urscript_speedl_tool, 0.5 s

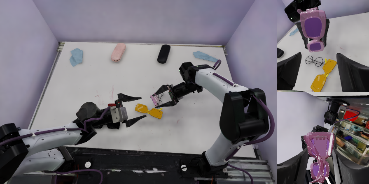R 78 608 297, -85 48 -21, 40 33 -86, 46. L 13 575 253, 97 -10 24, 26 31 -92, 71. Camera 778, 0 87 49, 100 0 0

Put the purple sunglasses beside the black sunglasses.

speedl(in_tool([0.000, 0.000, -0.002, 0.00, -0.01, -0.01]), a=5) # right
rq_move(255) # right
speedl(in_tool([0.000, -0.002, 0.001, 0.00, 0.00, 0.01]), a=5) # left
rq_move(40) # left
